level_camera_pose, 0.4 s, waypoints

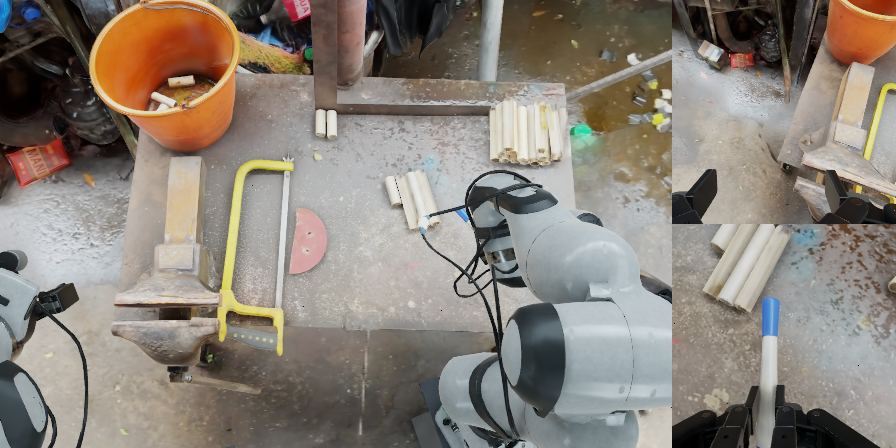R 313 1296 411, -22 94 28, 78 -1 63, 18. L -449 975 216, -12 88 45, 95 -3 31, 90. Camera 1372, 0 95 32, 100 0 0
R578824353478594528578499563018 L388744304488588545595497531090

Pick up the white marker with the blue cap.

R573823357477595523569499573000 L388744304488589545595497531085
